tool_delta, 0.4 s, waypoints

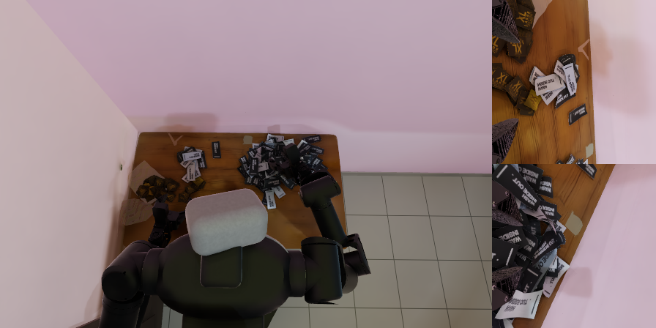R 146 1183 419, -34 72 61, 87 -1 49, 54. L -272 1152 237, 12 57 81, 99 -1 -14, 92. Camera 1268, 1 95 31, 100 -1 0

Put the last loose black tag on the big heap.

R563378570484503517501
